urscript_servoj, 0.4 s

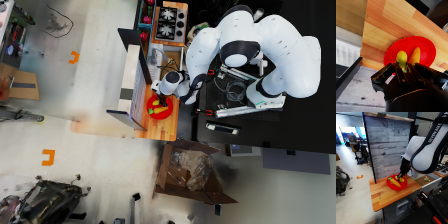R joints -5 57 7 -114 -24 184 -6, 584 85 31, 21 14 -97, -48 88 2, 23. Camera 507 392 1144, 1 -21 -98, -99 -13 2
servoj([-0.0853, 0.9898, 0.1177, -1.9931, -0.4239, 3.2079, -0.1076])
rq_move(189)

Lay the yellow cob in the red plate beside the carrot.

servoj([-0.0469, 0.9986, 0.0835, -1.9877, -0.4144, 3.2468, -0.0953])
rq_move(121)
